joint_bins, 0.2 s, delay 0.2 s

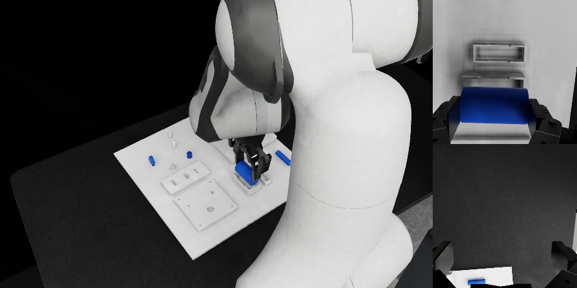R joints 0 -41 -1 -153 0 113 44, 331 -256 307, 0 1 -100, -100 0 0, 85. L joints 0 5 -20 -152 3 154 19, 390 105 71, -4 1 -100, -100 -7 3, 55. Camera -178 507 884, 60 -34 -73, -51 -86 -2

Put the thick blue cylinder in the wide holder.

128 128 128 128 128 128 128 255 128 132 129 130 129 127 127 44
